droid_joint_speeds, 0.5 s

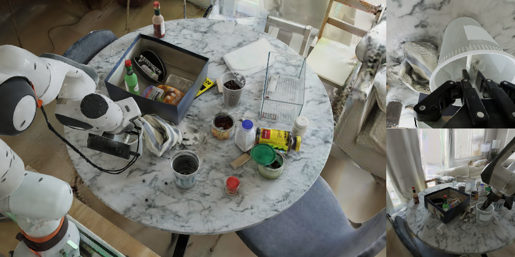R joints 21 -8 -5 -163 83 180 -84, 403 27 109, 39 12 -91, -26 97 2, 14. Camera -144 -608 1266, 48 32 -82, 56 -83 0

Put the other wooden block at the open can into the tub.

[0.01, 0.00, -0.01, 0.00, 0.01, 0.00, -0.01, 1.00]
